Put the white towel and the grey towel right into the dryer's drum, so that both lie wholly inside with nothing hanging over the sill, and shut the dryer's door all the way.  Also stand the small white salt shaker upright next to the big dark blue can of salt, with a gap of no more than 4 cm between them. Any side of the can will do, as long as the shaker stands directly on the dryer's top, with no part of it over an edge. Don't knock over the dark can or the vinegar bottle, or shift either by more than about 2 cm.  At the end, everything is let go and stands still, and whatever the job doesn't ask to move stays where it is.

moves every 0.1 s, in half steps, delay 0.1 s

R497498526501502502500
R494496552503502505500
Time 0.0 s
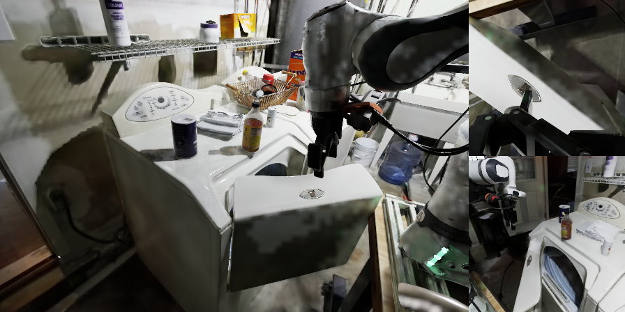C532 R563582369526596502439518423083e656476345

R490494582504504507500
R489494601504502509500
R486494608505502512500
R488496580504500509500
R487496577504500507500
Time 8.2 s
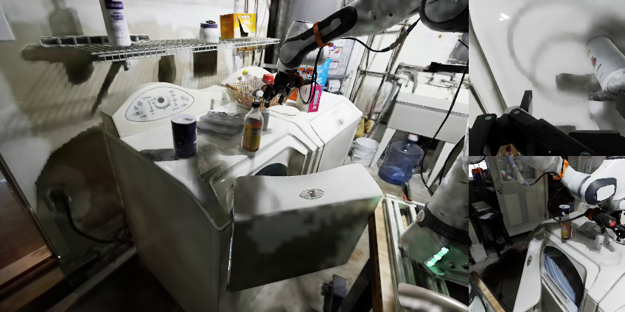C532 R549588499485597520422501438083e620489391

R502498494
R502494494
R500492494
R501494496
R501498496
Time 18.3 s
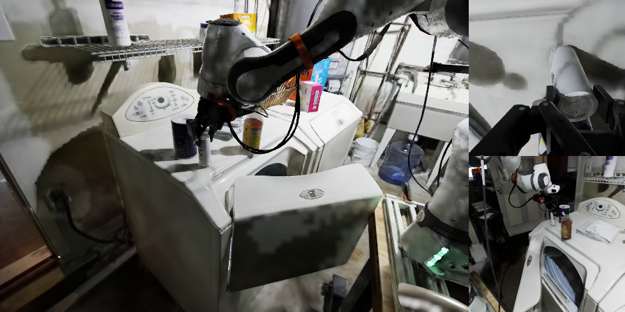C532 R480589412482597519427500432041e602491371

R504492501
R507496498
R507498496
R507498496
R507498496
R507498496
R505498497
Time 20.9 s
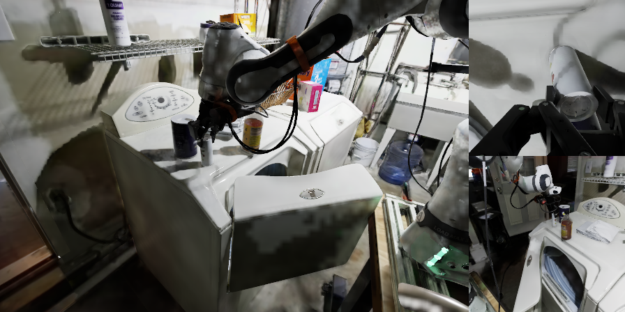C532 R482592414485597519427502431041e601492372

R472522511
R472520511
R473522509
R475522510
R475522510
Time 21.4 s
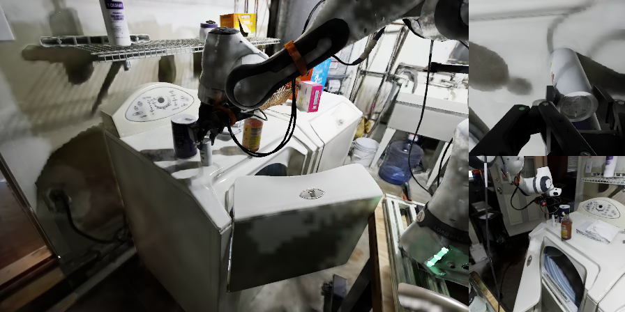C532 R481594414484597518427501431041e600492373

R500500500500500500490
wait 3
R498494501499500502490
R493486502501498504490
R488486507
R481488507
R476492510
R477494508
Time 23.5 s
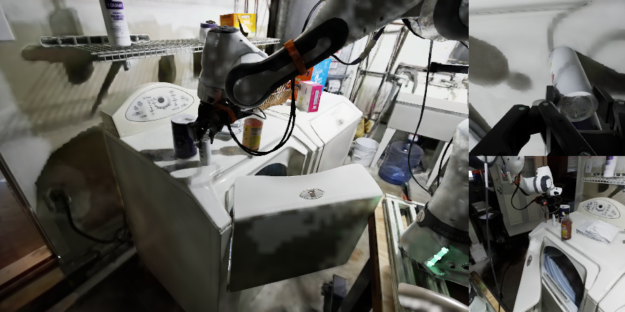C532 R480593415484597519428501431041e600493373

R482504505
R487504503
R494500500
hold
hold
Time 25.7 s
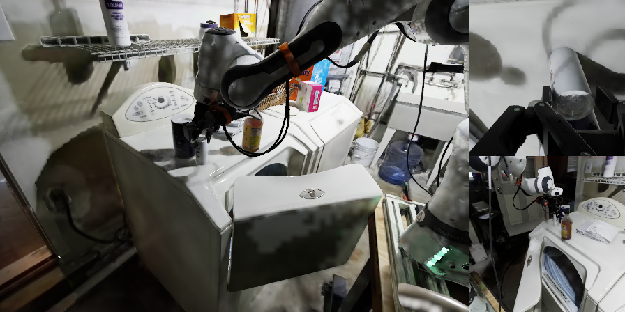C532 R477594416482597519428500430057e598494374

R500500500500500500511
hold
hold
hold
R502474499
R505446495
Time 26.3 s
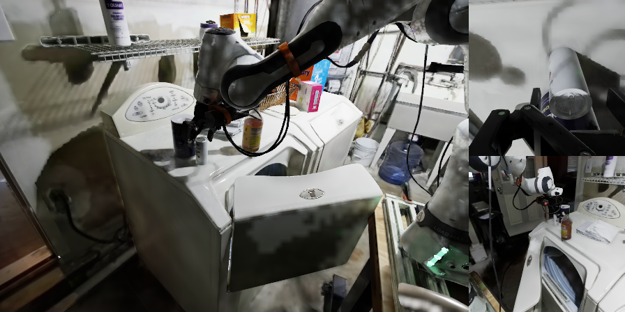C532 R477594415482597519428500430068e599494373

R512410510502498499500
R523384523504496495500
R526394547504492493500
R529416568507490491500
R527442582507488490500
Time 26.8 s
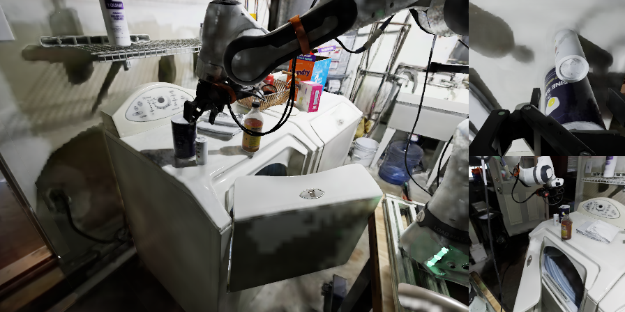C532 R479577419481596520430501428068e603490372

R519470567505492491500
R516480571505490491500
R515482575507490490500
R515478587509488490500
R510482575507490491500
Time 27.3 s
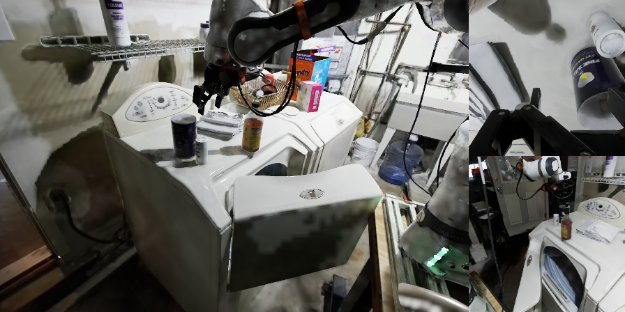C532 R484569433482595524437507423068e606489375

R510490584509490490500
R511500588509488490500
R512504599510488488500
R507506587509490490500
R508512590511490489508
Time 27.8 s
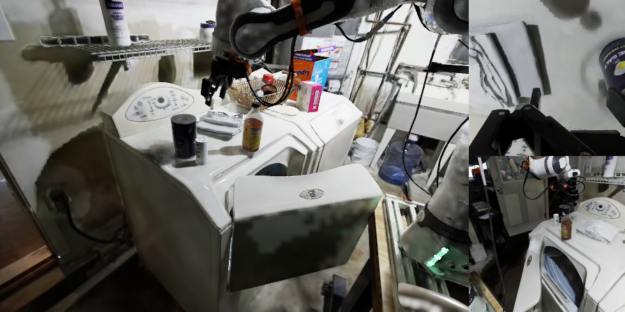C532 R488567448483595527443513419068e606490378

R507520593511488489508
R509524600513488489506
R506522589511490491500
R503524588510490493505
R500524583512490493505
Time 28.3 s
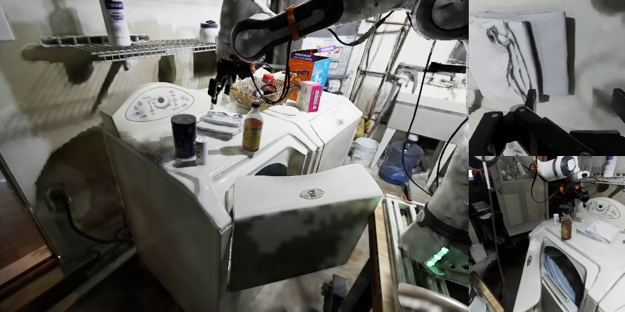C532 R491570461486595529449519416077e604493383

R498524581512490495500
R498524574512492495500
R496522565510492494500
R492514550507496496500
R492512543507496498500
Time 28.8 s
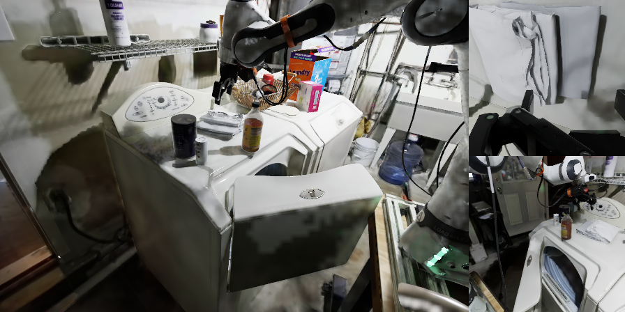C532 R493574470487594532455523414081e603496386

R491510541507496498500
R493510542507496498500
R495510542507498498500
R495512542507498498500
R495512542509498496500
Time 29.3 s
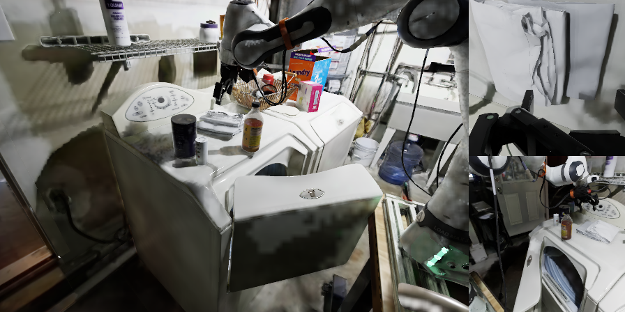C532 R494575474486594533456524413081e602497388

R493510540507498496500
R493508533507498498500
R492506529507498498500
R493506525
R493506525
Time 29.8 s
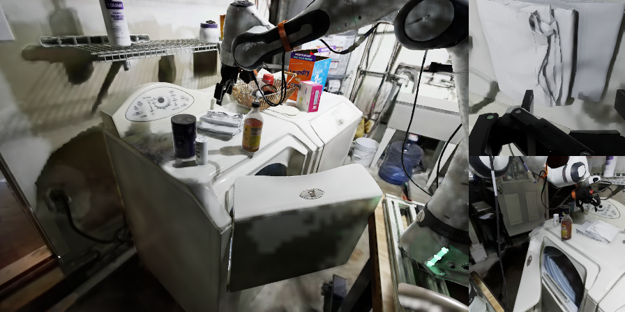C532 R494575476487593534458525413081e601498389

R492506523
R492506521
R492504514
R494502507
R496500499
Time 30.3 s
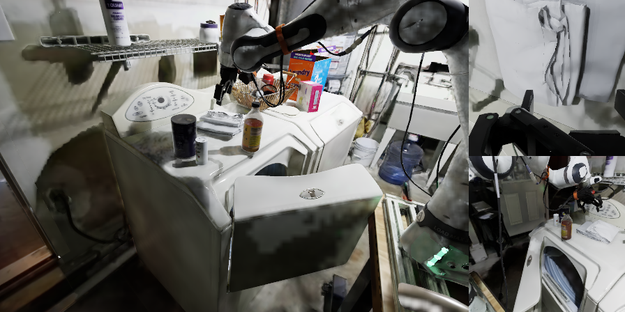C532 R493576479487592536459528413081e600500390

R497498495
R500498494
R501498496
R503500497
R505500497
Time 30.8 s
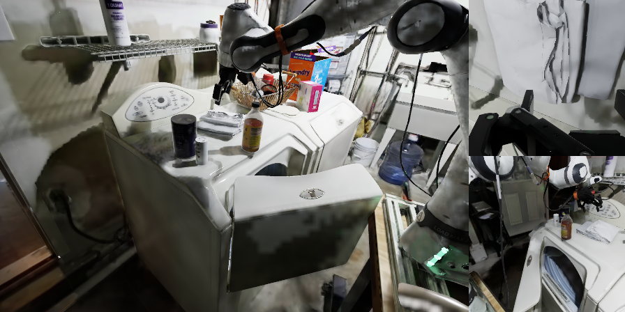C532 R492576479487592536458528414081e600500390

R505500497
R505500497
R505500497
R505500497
R505500497
R505500497
R505500497
R505500497
R505500497
R505500497
R505500497
R497520512493500502500
R488540528488500505500
R480566540486498506489
R470584550483496510489
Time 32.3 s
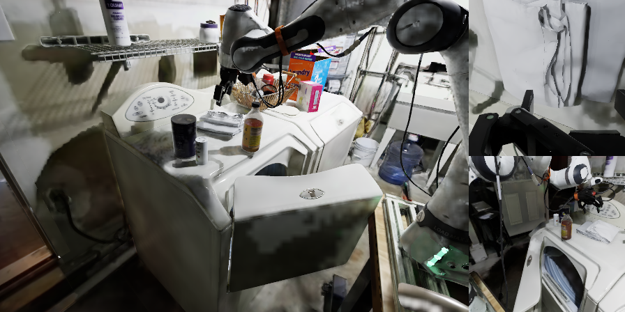C532 R494579480487593535457526414080e600501391

R459582549485494510492
R458584540489494511500
R458582532493494510500
R464572525495494509500
R470562525493494509500
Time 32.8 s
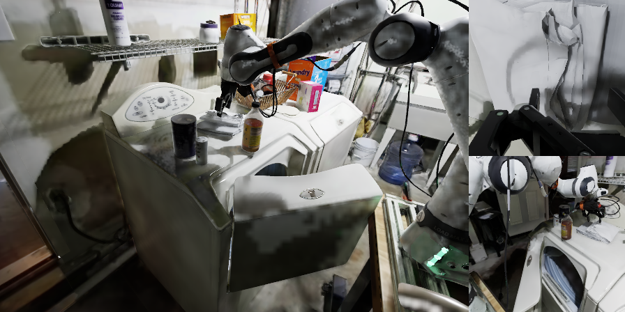C532 R493595486486595528457519412070e597509399

R474550526493496510500
R477542529490496512500
R476544527490496512500
R476550518490496512500
R476548512491496510500
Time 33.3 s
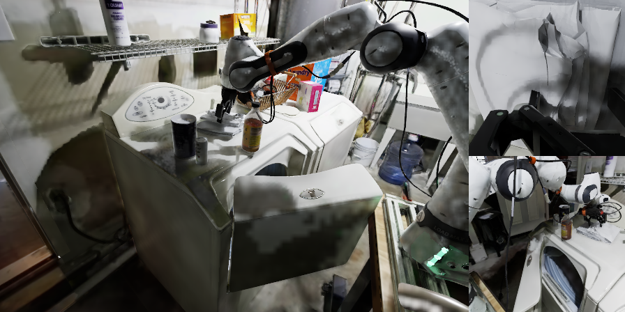C532 R493601489484596524456515411070e596514402

R475556508491496510500
R476562506489496509500
R476566504489496509500
R476568504492496508500
R477572502492496508500
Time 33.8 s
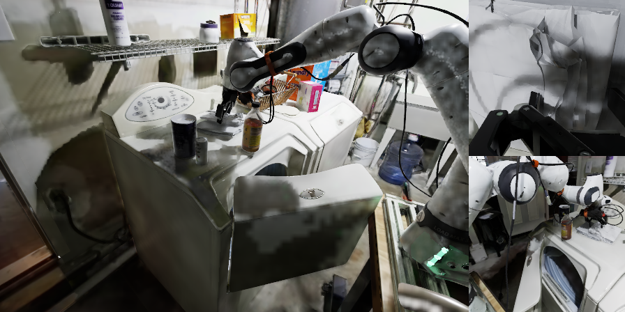C532 R493603490481596522456511411070e597515404

R478576498490496507500
R478580498490496507500
R478584496488496507500
R478584496490496506500
R478584496490496506460
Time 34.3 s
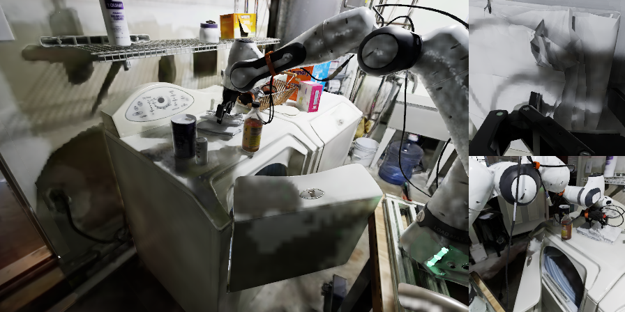C532 R493603491479596520456509411070e597516405

R481584495491496504460
R479584492491496504460
R478588488491496504460
R481592486489496501460
R481590484489496501460
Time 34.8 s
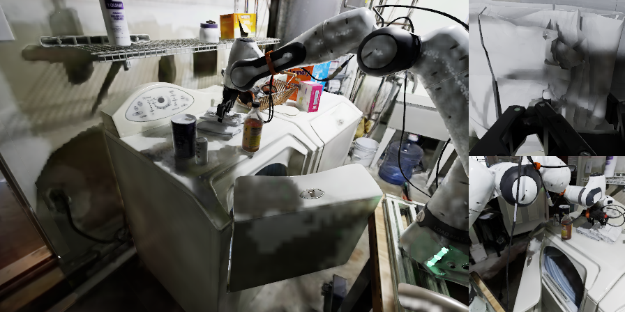C532 R493603492478595521456509411047e597516405

R481590484489496501460
R482590483489496501460
R482588483489496501490
R482588483489496501490
R482588483489496501490
R482588483489496501490
R482588483489496501490
R482588483489496501490
R482588483489496501490
R482588483489496501490
R482588483489496501490
R482588483489496501490
R482588483489496501490
R482588483489496501490
R482582483496496499490
R482578483501496496490
R482568483511496491490
R483558481520496487490
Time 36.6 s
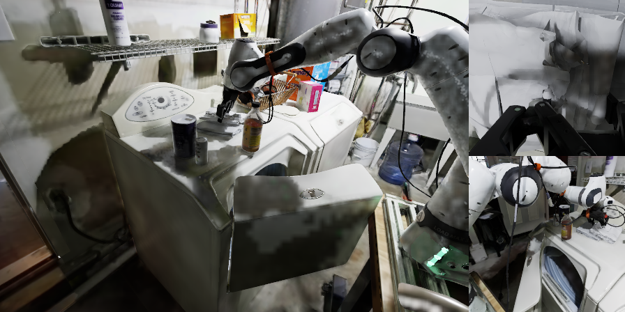C532 R493603492479595522456511411047e597516405

R483550481530498483490
R487540480534498482490
R491534479536500481490
R495530480536500481490
R497526482536500481490
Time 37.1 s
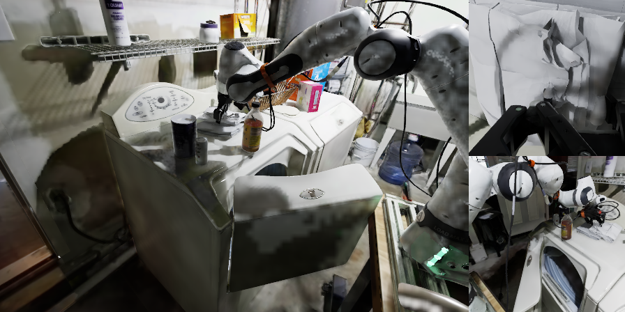C532 R491602492489591541459533415046e592516398

R497524481536500481490
R497522481536498481490
R497520481536498481490
R497518482536498481490
R496516484538498482490
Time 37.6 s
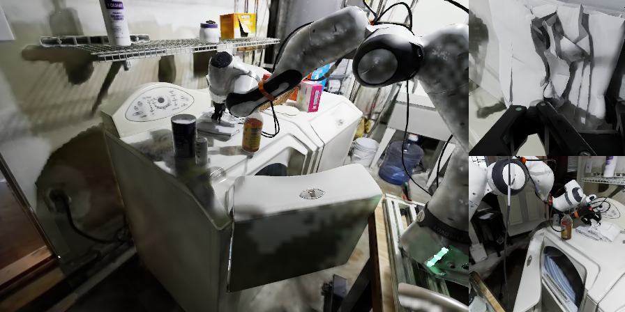C532 R491600491499578562465558426046e586515389

R498492491533498484490
R499468496529500485490
R505426505517500490490
R508386515512500495490
R514350516506498502490
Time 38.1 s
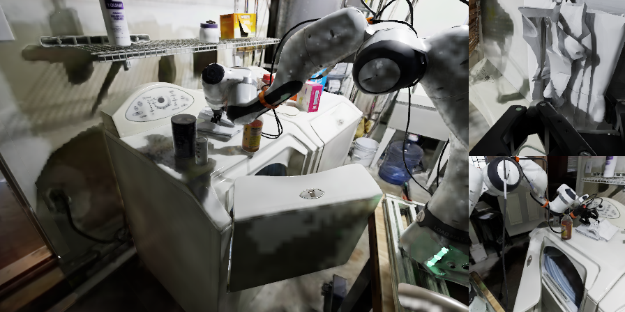C532 R491594490505566575470573438045e585513382

R520328512502496507490
R528332495497492518490
R537348479491490526490
R543378466486488534490
R541400455483486537490
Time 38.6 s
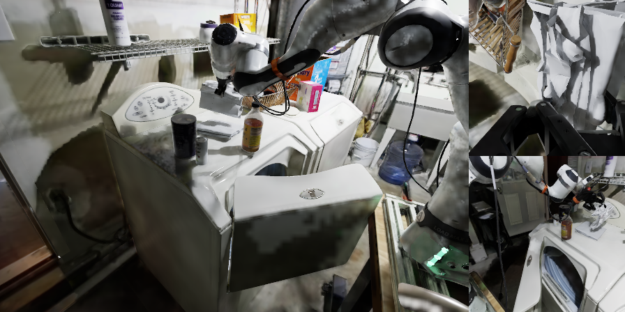C532 R495564493496565576462569439045e595500380

R541420449482484541490
R538430444482484543490
R533440447483486539490
R529446450483488537490
R518462459487492525490
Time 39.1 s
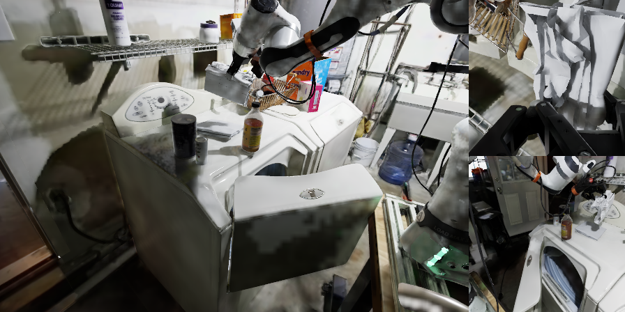C532 R503550487476567570453555431045e610487377

R508478471491494516490
R499490481495496509490
R491496489496496507490
R487496494498496506490
R488492497498496506490
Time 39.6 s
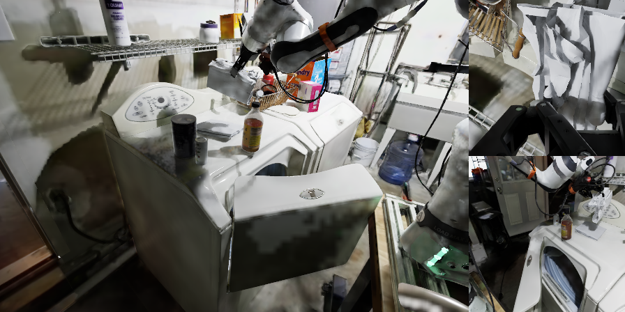C532 R505548484472568567451550429045e616484375

R490492499
R494494500
R497496503
R499496504
R501498504
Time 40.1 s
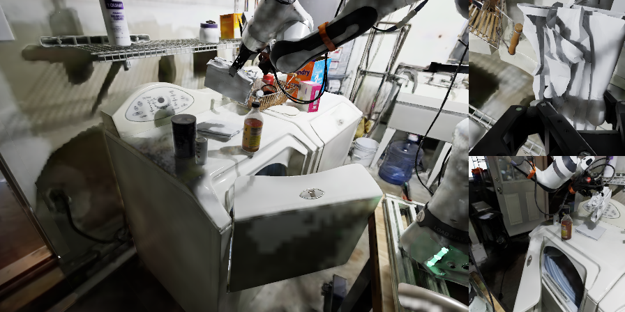C532 R504548483469568567451549428045e616484375

R499498502
hold
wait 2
R503494503e504498499
R520480510506498502490e519492499
R543460518512492501490e541482495
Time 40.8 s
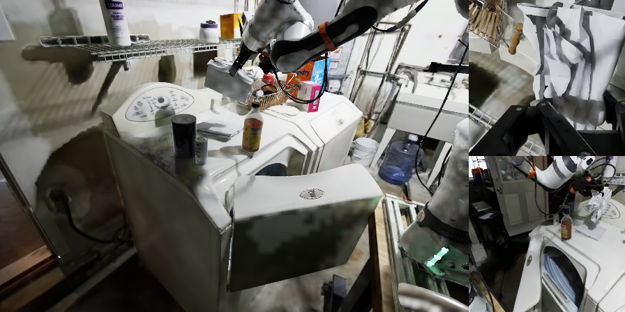C532 R504547484469568567451549428045e618483375

R573440520520486502490e570472488
R604424514527480499490e598462477
R628414496532474498490e623458460
R644410467535468495490e640458437
R651416434538462490490e647462412
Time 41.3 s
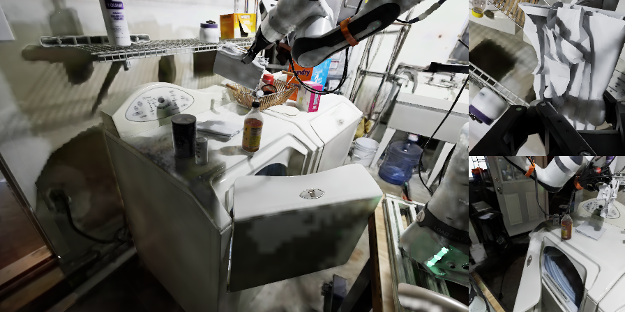C532 R519531490459555573460561432045e631479371

R655434400542458485490e648472387
R655458367541454478490e639484364
R652488343541454472490e624498346
R646522325536454467490e603512331
R642554319534458460490e580526325
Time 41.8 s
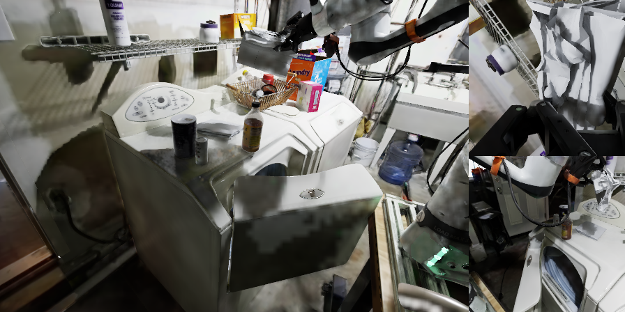C532 R544520471442540571488582444045e652476352

R635582322529462456490e555538324
R628602332525466455490e532546332
R618610352519472455490e515550350
R605604378513480462490e502550372
R585588405507488469490e495544399
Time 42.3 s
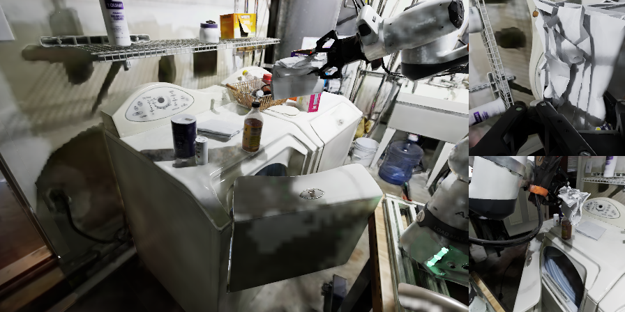C532 R565537442437546562526588460045e659481327

R561562436503494480490e491534427
R539536465501500490490e494522455
R521516485
R512508493
R509506498
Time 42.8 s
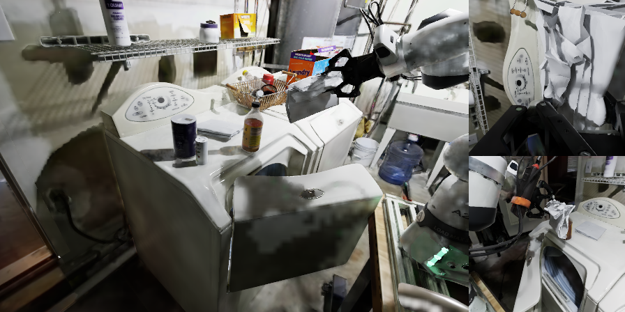C532 R571544434439550562535587464045e659485316

R509506498
R511506499
R508504500
R504500499
hold
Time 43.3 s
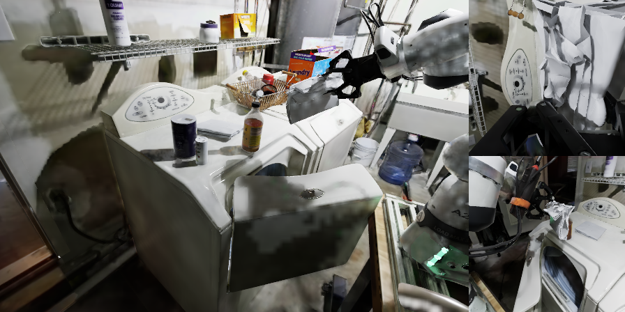C532 R572545434440551562535586463045e658486316

hold
hold
hold
hold
hold
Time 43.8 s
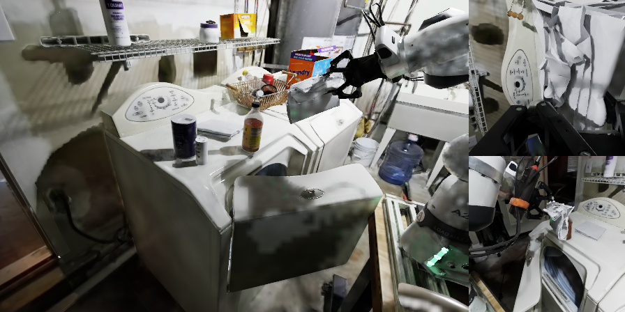C532 R573545433440551562534586462045e658485317

hold
R497526503495498495490
R496554505490498491490
R498582508485498487490e503470563
R498604508481498486490e505464580
R495610509479500486490
R496614505480498484490
R499616504480498482490e499466593
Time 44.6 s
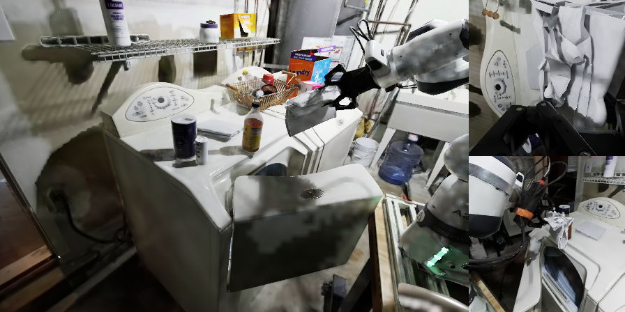C532 R573559434444561556540579454045e657481325

R501614502482498483490e499470593
R499612504482498483490
R496612507480496482490
R498610508481494480490
R492608523481488480490
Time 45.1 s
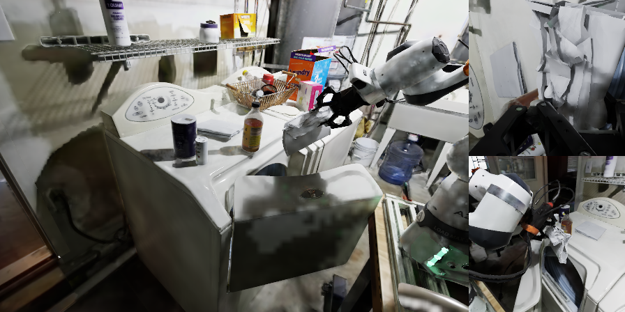C532 R573576433449571549547570446045e654477337

R483604539481484480490e445484653
R476602547481480480490
R474606549479480480490
R471612546478478481490
R466610538477480485490
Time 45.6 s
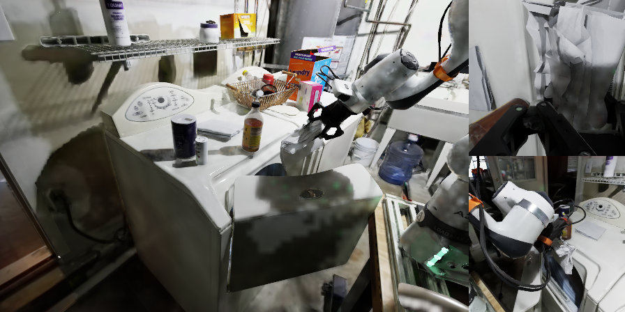C532 R573593439456582536559557443045e645476360

R469612529477482487490
R476616520478484488490
R479612515478484488490
R486612506478484488490
R489612501478486490490
